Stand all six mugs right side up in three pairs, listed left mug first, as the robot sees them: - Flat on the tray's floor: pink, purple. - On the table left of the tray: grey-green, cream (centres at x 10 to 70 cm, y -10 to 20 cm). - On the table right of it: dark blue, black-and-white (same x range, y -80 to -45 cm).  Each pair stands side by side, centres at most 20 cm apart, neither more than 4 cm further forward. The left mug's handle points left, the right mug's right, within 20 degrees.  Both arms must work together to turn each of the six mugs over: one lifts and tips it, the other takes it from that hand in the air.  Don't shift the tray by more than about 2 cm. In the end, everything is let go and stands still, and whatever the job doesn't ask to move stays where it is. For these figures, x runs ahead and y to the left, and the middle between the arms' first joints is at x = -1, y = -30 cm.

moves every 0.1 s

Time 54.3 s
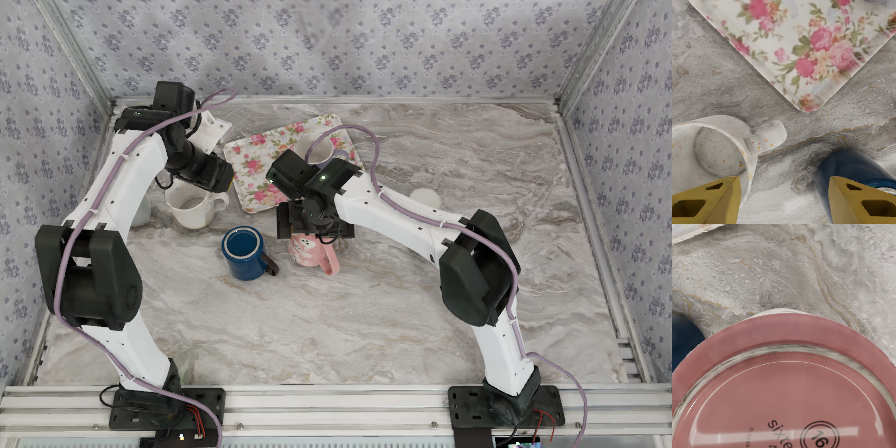C560 R489711367483595527598515510086 L442700390520593532592494461043

R491429503516490545490 L537462508516480469511
R489434502516489545490 L537461507515481468508
R487435500517488546490 L537459504514483467500
R486430499518487547490 L537457502513484466500
R486422500520487549490 L536455499512486465500
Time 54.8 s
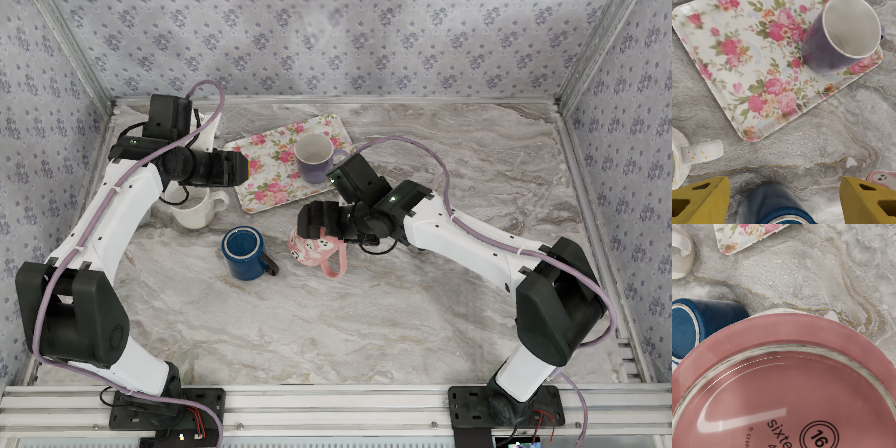C560 R495704363453583530588545515086 L450693388535581547594471481052

R487416500522486550490 L536453497512488464500
R488412498524486551490 L536452493511490463500
R490410496525486552490 L535451490510492462500
R493409494525486551490 L534450487509494461500
R497408491526486550490 L533449484508496461500
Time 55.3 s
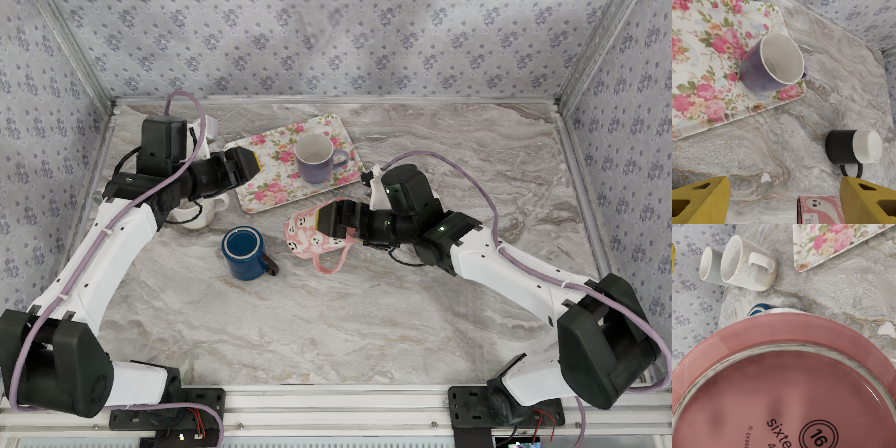C560 R498695360421552532560577524086 L460682382554559560576435496052

R501408489526487548490 L532449479507499461500
R503408486527487546490 L531448475506501461500
R505411484528487543490 L529449470505504461500
R507413481528488541490 L527449466504506461500
R508422480527489536490 L525451461503509462500
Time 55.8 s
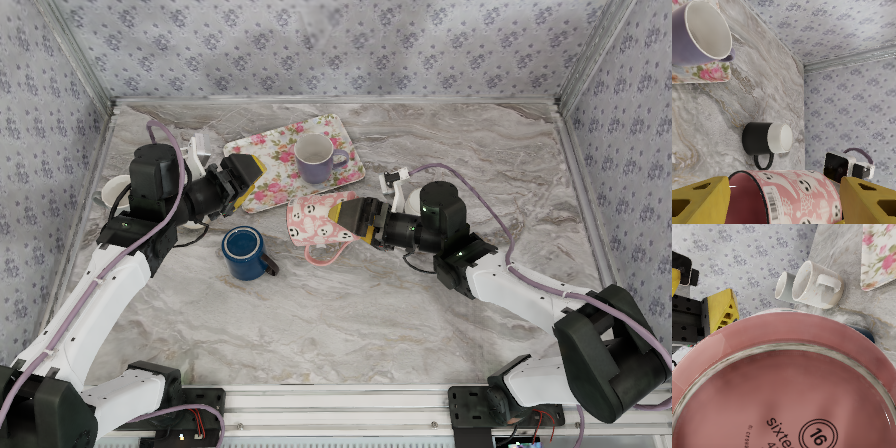C560 R500686359407518532528591530086 L468673372571535562543410502052

R509431480526490532490 L524453457502511463500
R508440482524491526490 L521459454501513467500
R508450485521492522490 L518464453501514470500
R507457486519494517490 L514471457502513476500
R507462487518495514490 L512477461503512481500
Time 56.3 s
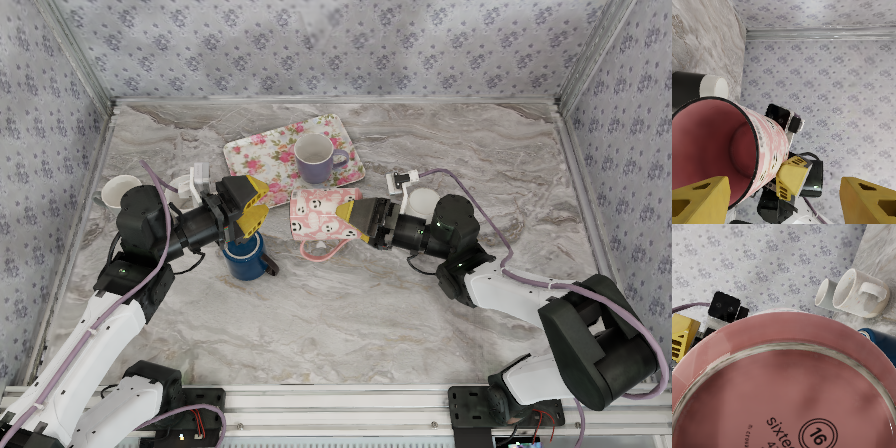C560 R501682358404501529511593534086 L473667357584512554510401507052

R507462487518496512490 L509480470505510486500
R507463488518496511490 L507483477506508490500
R507463488518496510490 L505484485507506493500
R507464489517497510490 L505484488507505495500
R507465489517497509490 L504484490508505496500
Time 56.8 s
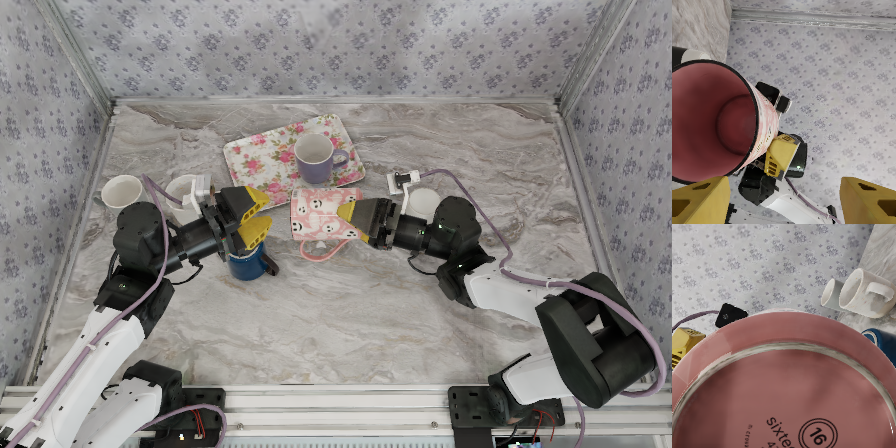C560 R501681358404498528508593535086 L474667352586507550502400509052

R506465489517497509490 L504485490508504497500
R506466489517497509490 L504485491508504497500
R504467490516498509490 L504486491508504497500
R504469492514499508490 L503487493507503497500
R503472494512500507490 L502491495506502498500
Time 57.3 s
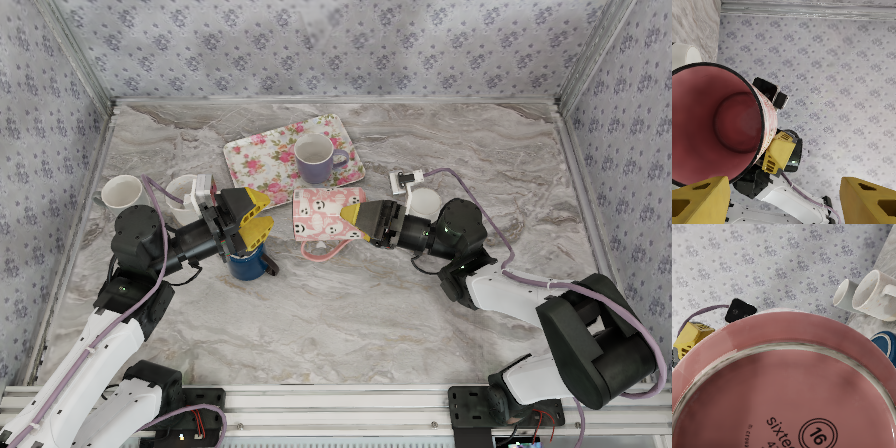C560 R502677356403493524503591541086 L475664351588503548500400505052

R503477496510500506490 L501493497504501499500
R502485498507501504490 L500497499
R501492500504501502490
R500497502
R500500502
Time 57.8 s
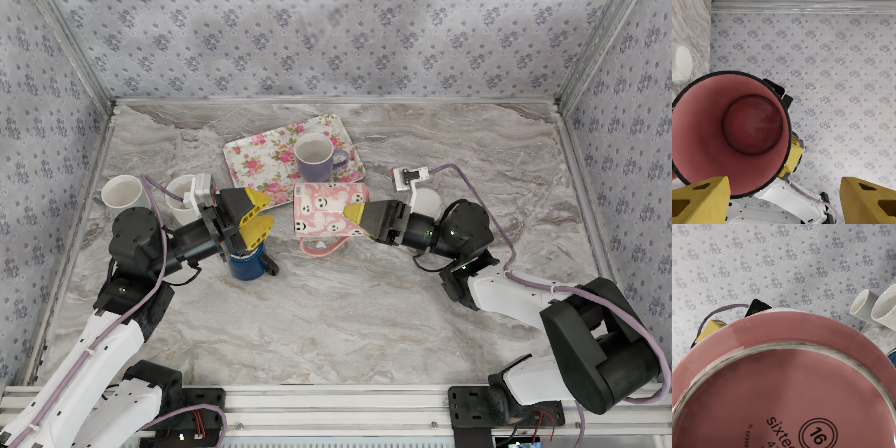C560 R503672354404487523499588548086 L475663350588500547499400502052

R500501502
R500501502
R500501502
R500501502
R500501502
R500501502
R500501502
R500501502
hold
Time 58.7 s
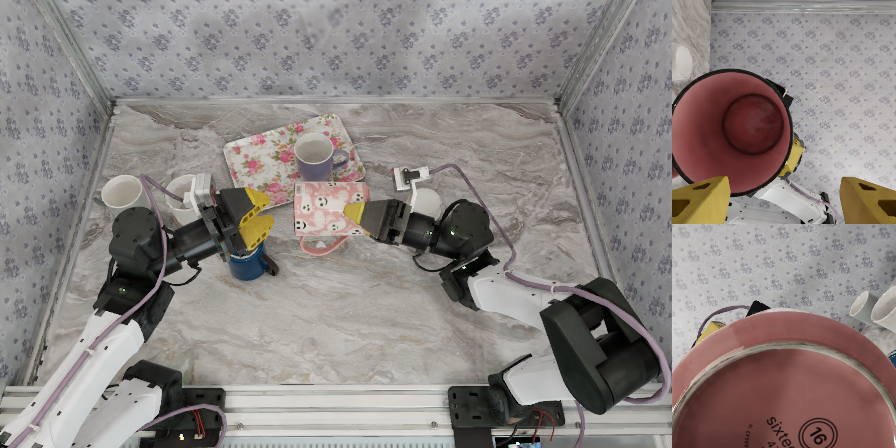C560 R503672355404486524499588548086 L475663350588500547499400502052

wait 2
L503494510504499500500
L505487519509497500500
L514487523509498500500
L521484522508499499500
L525480516508500499500
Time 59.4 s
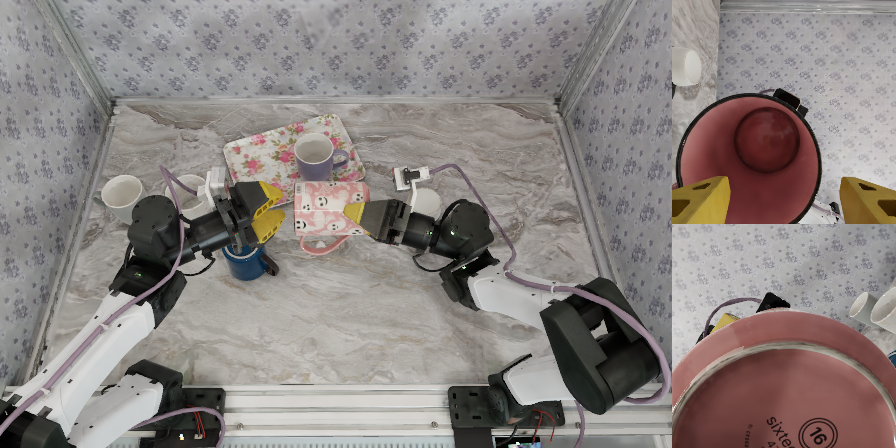C560 R503672355404486524500587549086 L480667355589504545502400504052

L525475512509500498500
L520476510508500498500
L517480509506499498500
L511483508506499498500
L509483506506499498500
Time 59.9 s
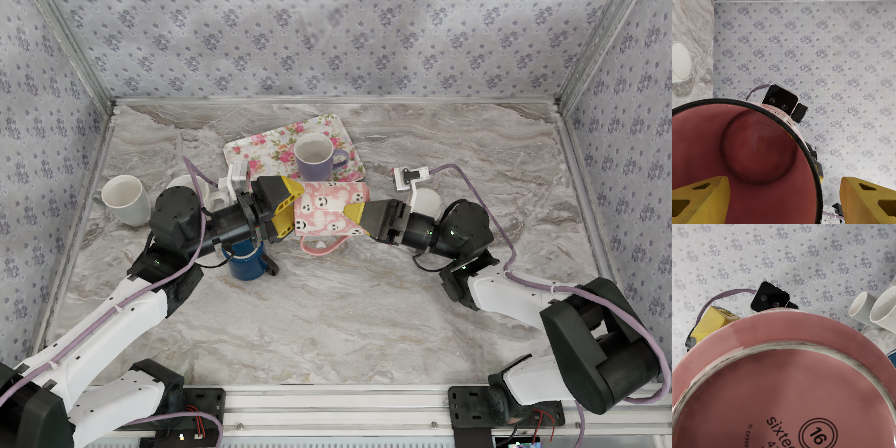C560 R503672355404487524500588548086 L488666356590504543503400502052

L506483506506499497500
L505482505506499497500
L503482505506499497500
L503482504505499497500
L502483504505499498500
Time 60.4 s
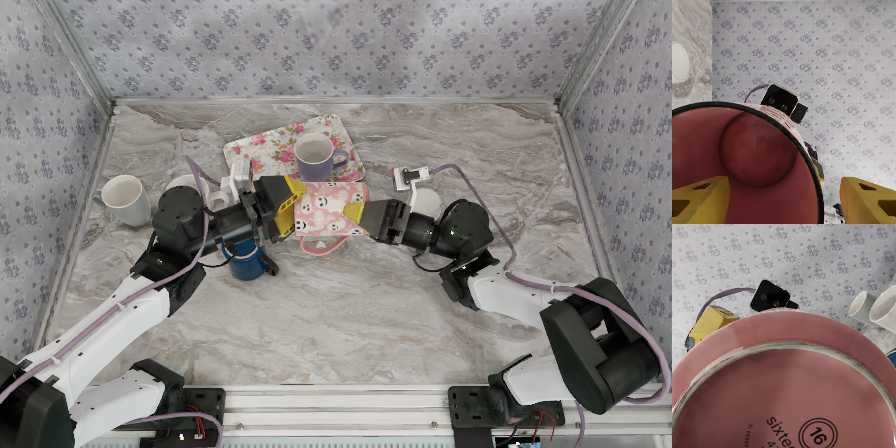C560 R503672355404487524500588548086 L488665357591503542503400501052

L502483504505499498500
L502485504504499498500
L501490503503499498500
L501496501501499499460
L500500501500500500460
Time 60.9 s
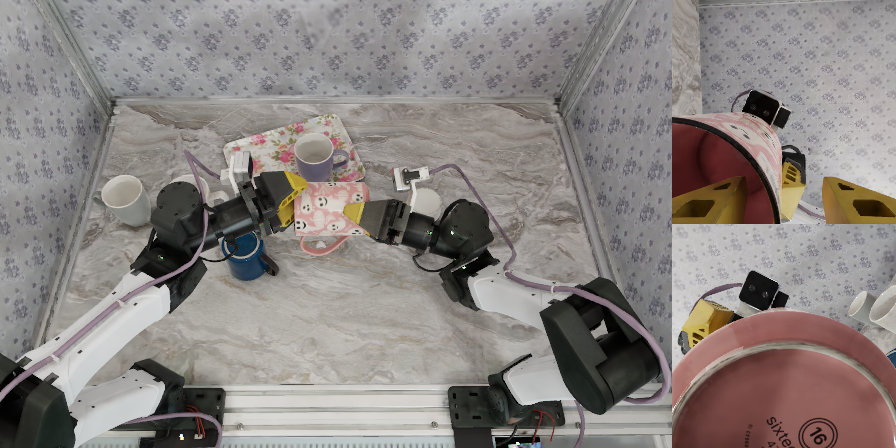C560 R503672355404487524500588548086 L489661358590500543501400497024

L500501500500500500466
L500499499500500500487
R499502499 L499498499500500500494
L499499499498500499494
L499499499498500499494
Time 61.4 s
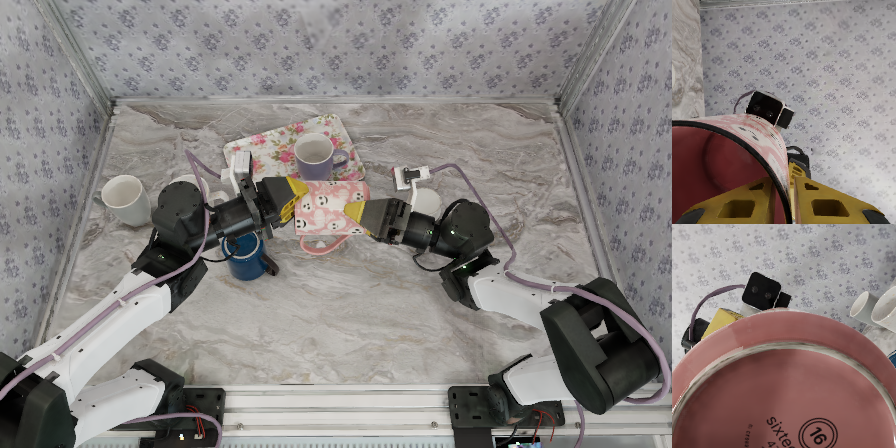C560 R503672355404486524499588547086 L489662358590500543502400496007

R499502500501500499514
R499502500501500499508
R500502500501500499507
R500502500 L500496499
R500502500 L500495499
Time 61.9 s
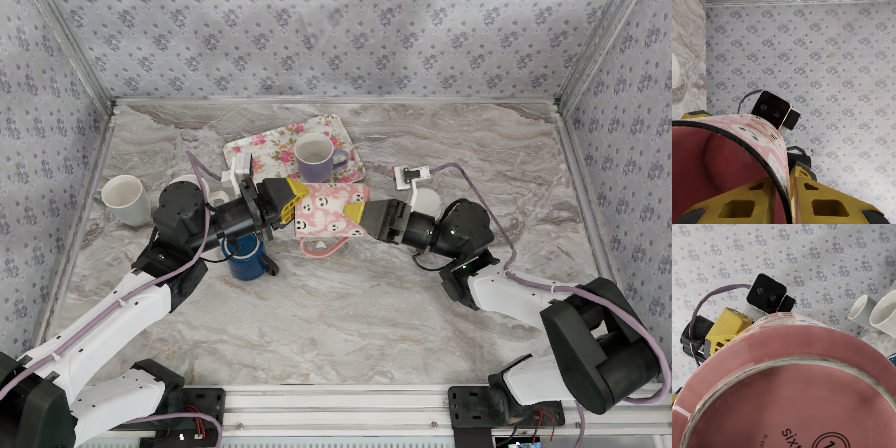C560 R503672355404486524500586550092 L489663358590501543502400500007

R499502499 L499495499
R503501492498495500500 L500495499
R508500485498492501500 L500495499
R522503483498493501500 L497504493503504503494
R535506482499495501500 L493514487503508508494
R548509494499503500500 L485522496505508515494
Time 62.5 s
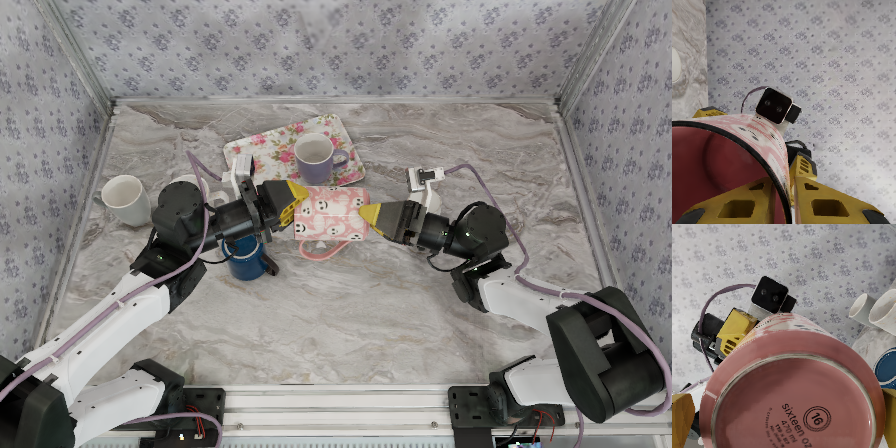C560 R511671354404485524499586551092 L489664356591503540504400498007

R554512505498509500500 L478529507506506520494
R557512518496514499500 L478530520507504525494
R558514525495518500500 L481524526509506527494
R560512526495519500500 L485523528510508529494
R562513524494520500500 L485526528509510531494
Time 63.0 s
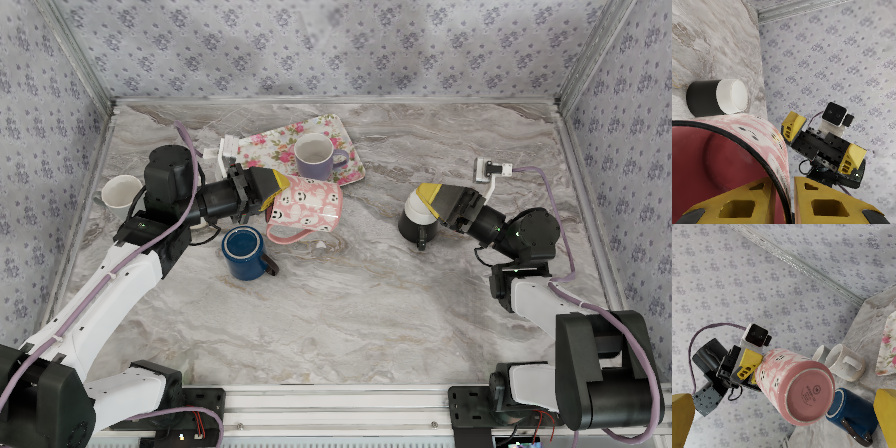C560 R537671366415484551514585551092 L480670368587526542534406489007

R565513520494521501500 L485529528508510532494
R565513517494521501500 L484530529507510533494
R566513511494521502500 L482530531508509534494
R566513507494521502500 L481530532507509534494
R557513502494518502500 L480531533507509535494
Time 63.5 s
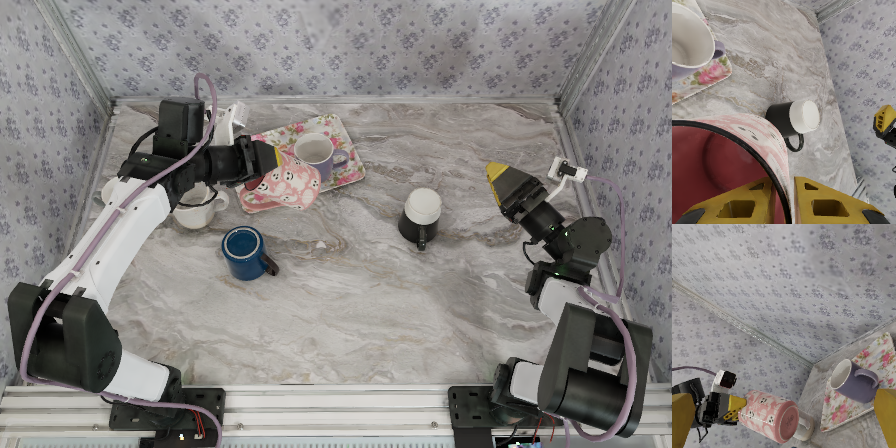C560 R567671375439484578532585542092 L475676384574553542566429475007

R548513498495515503500 L479531533506509535494
R531513496495509503500 L478531533506509535494
R520514495495506503500 L478531533506509535494
R507514495495501503500 L479530533505509535494
R501514496494499504500 L480530533505509535495
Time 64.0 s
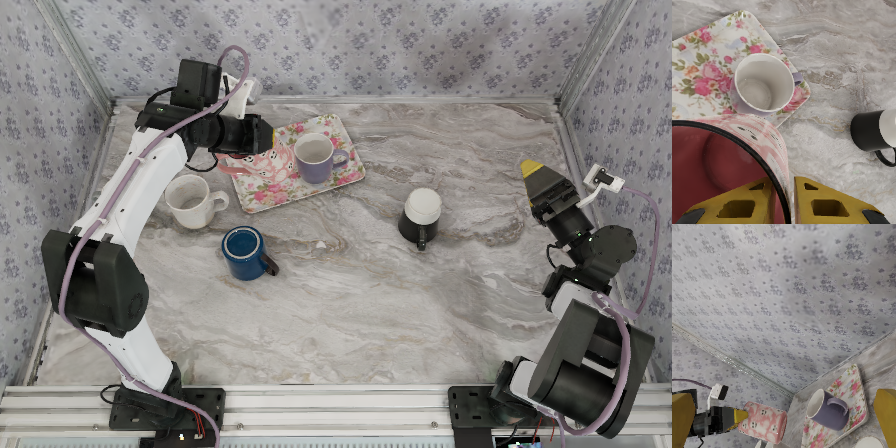C560 R580671375451484586538585538092 L468682401550573547586464464007

R498514496495498504500 L480532532503509535495
R497514496495498504500 L483534530502509535494
R497514496495498504500 L491543527497509530494
R497515496494498504500 L497550524493509525494
R498513497495498503500 L500556518488507518495
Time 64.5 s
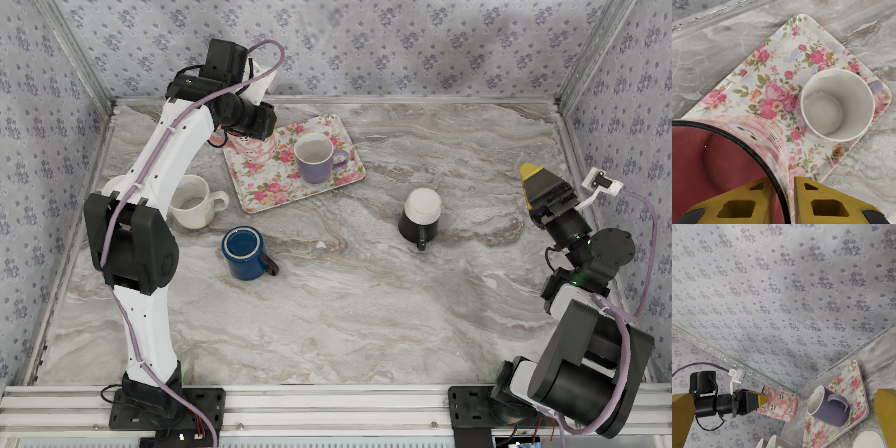C560 R579673375451485586536586536092 L466692416528583548590495457007

R499508498496498502500 L501559512486506514495
R499506499497499501500 L500549504487504510494
R499504500 L499538500489504508494
R500504501 L499524495492504506495
R500503501 L499516494494504505494
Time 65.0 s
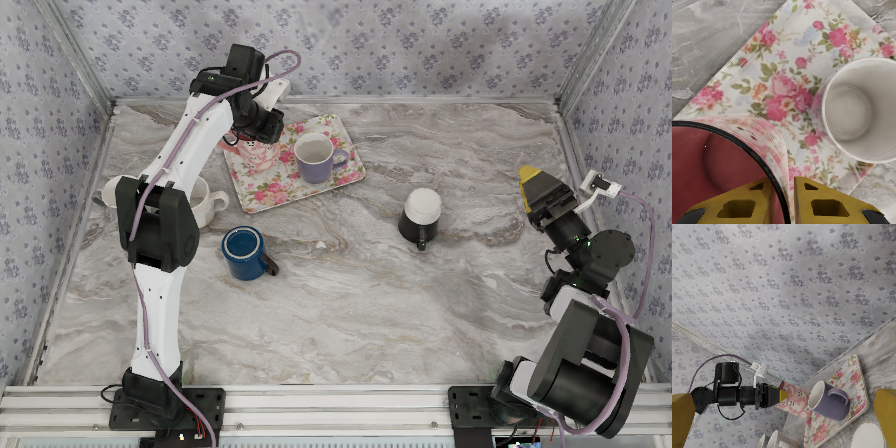C560 R579674374450486585535587535092 L466703421523588541590498456007

R500503501 L499514492494503504494
R500502501 L499514491494503504494
L499515491494503504495
L499516491494503504494
L499515492494503504495
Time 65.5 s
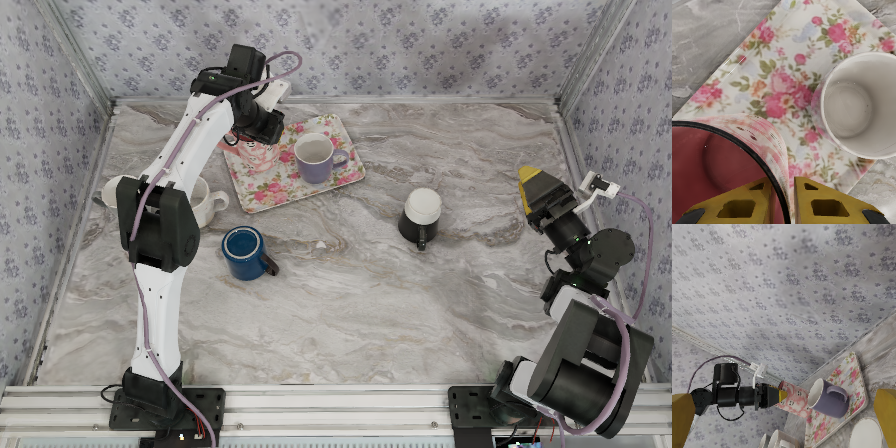C560 R579675374450487586534588533092 L467704420522589539589498455007

R500498500 L498513494495502503495
R500498500 L498508496497501502494
R500498500 L499502498
R500498500
R500498500
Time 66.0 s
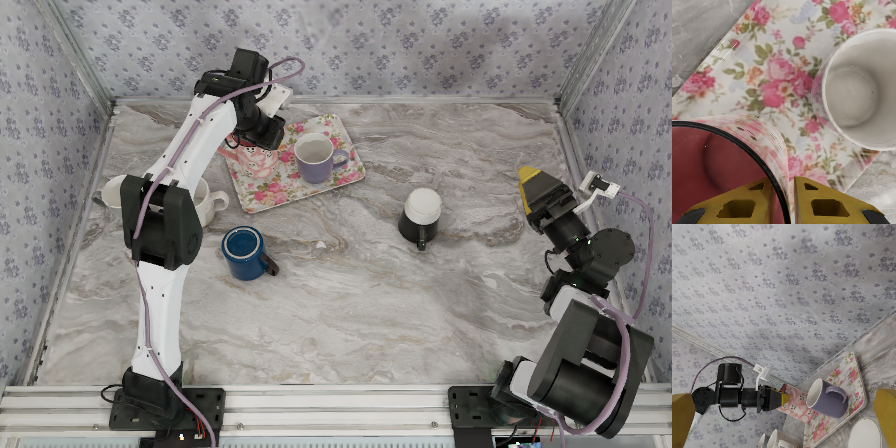C560 R579675374450487586534588533092 L466707419520591536588499453007

R500498500
R500498500 L501502501500502500494
R500498500 L502506501500504500494
R501498500 L502510501499504501494
R501498500 L503515502498504500494
R500498500 L503518502498503500495
R500498500 L503517501498503500494
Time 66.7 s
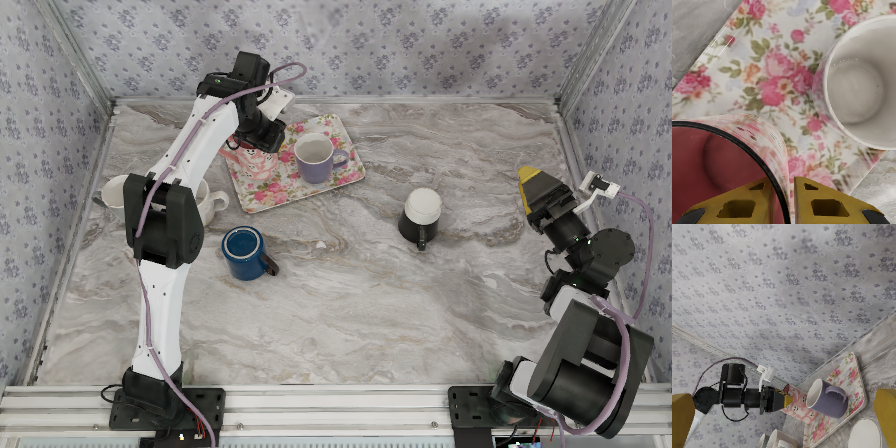C560 R579675374450487586534588533092 L466710419520592534587500450007

L502511501
L502508501
L502508501499501499526
L502508501499501499526
L502508501499500498520
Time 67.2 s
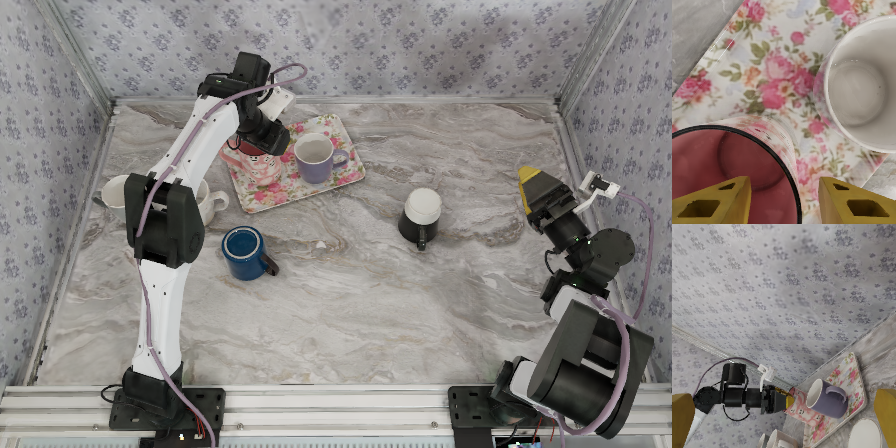C560 R579675374450487586534588533092 L466710420520592535586501448031

L502509499
L501510497497500499500
L500510496496500499500
L497509487492500501500
L495507479489500502500
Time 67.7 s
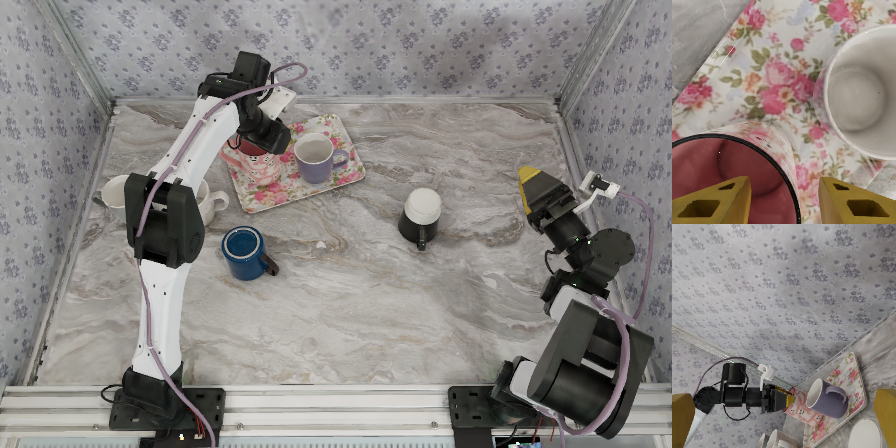C560 R579675374450487586534588533092 L467710420520592535586501448031

L497489483493499501500
L500469491499499499500
L523463495505502497500
L544466493507505496500
L563484482504508497500
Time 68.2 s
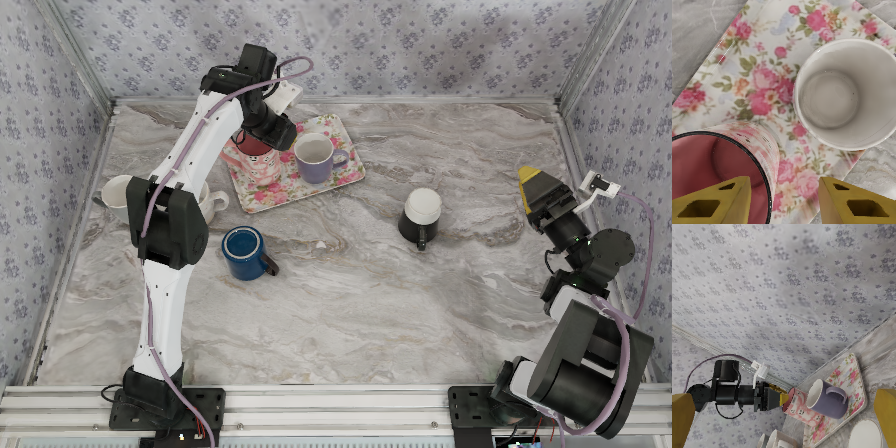C560 R579675374450487586535588534092 L473704417523591535583501445031

L573489478504510497500
L572493477505509497521
L567495479506507496521
L563499478505506496532
L561502474505506496522
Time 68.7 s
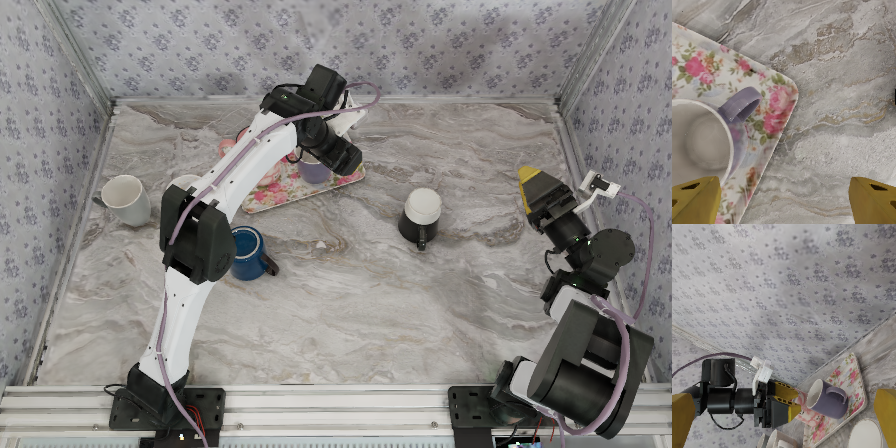C560 R579675374450487586535588534092 L504704405533588533572499430066

L560502471505506497532
L559502468505506497521
L556499465505507496512
L553501463504506496500
L542502466503505497500
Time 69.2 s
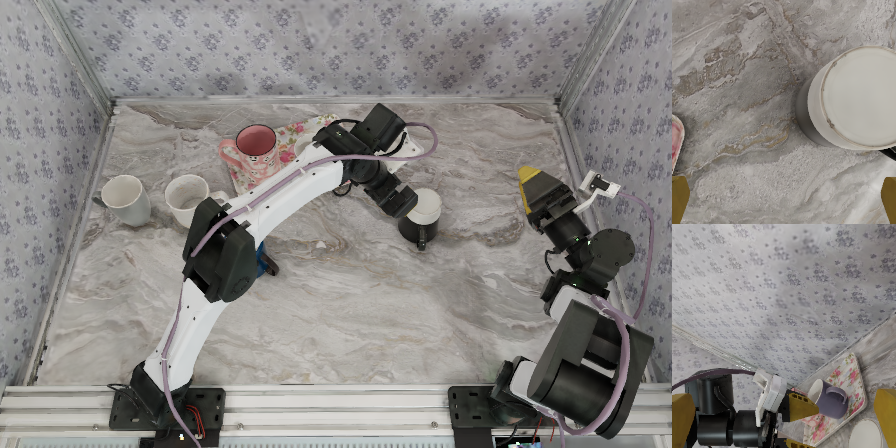C560 R579675374450487586535588534092 L529709388540587529559499420092

L535497471503504497500
L523494482503502498500
L513493490503500499500
L505494498503497499500
L501494503503496499500
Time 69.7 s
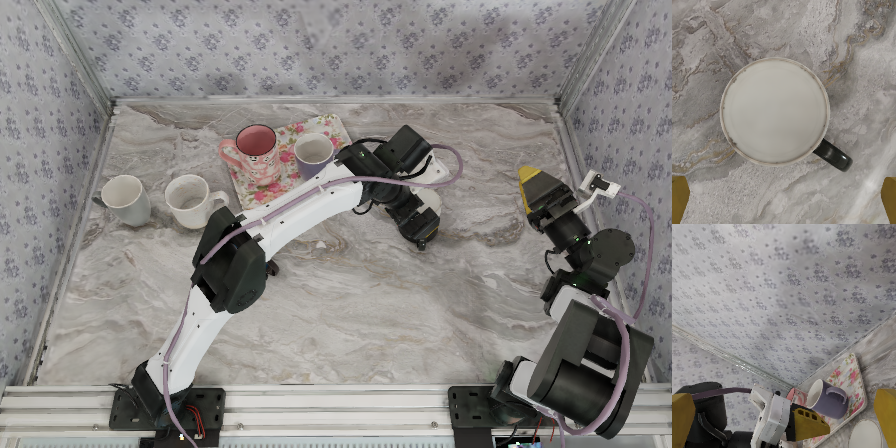C560 R579675374450487586535588534092 L537710379543586526554499416092

L499494504502496499500
L499493503502497499500
L499493503502497499500
L499493503502497499500
L499493502502497500500
L499493502
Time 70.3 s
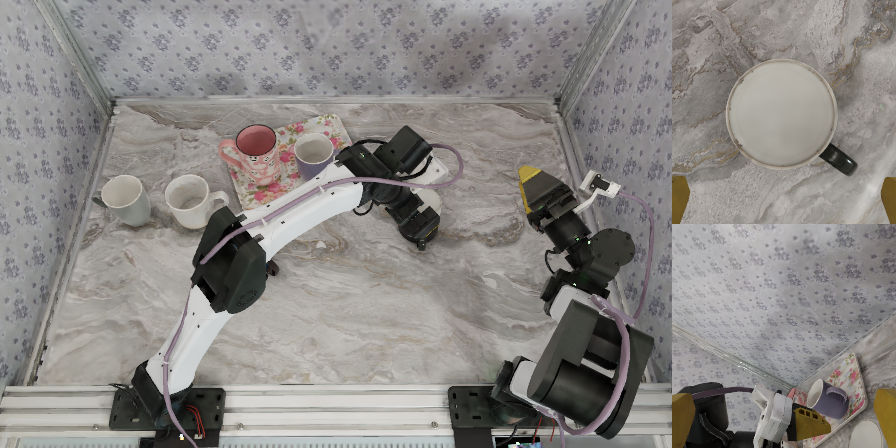C560 R579675374450487586535588534092 L537710380543586528556499417092

L499493501
L500493500
L500493500
L501493499
L501493499
R499500500501500499500 L507497504502501498500
R497500500 L513501509502500497500
